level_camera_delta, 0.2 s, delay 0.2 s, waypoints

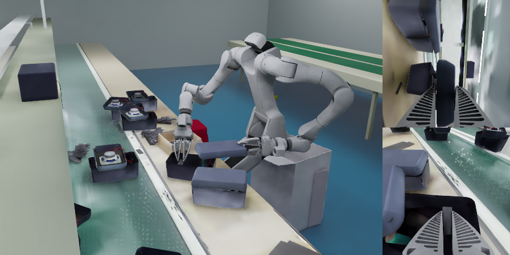R -51 781 1678, -8 72 -69, -99 1 12, 18. L 242 722 1682, -97 -4 -24, 3 -100 1, 43. Camera 869, 0 34 94, 100 0 0

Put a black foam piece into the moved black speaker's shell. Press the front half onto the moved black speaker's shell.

R496522495503500500482 L501501500501500500457
